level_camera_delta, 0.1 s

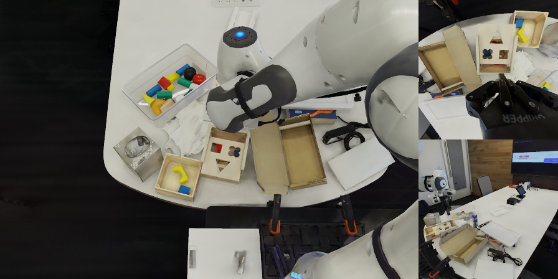R 67 773 448, 1 100 0, -98 1 19, 1. Camera 1008, 1 89 45, 100 -1 0

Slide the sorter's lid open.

R500503500500500500499
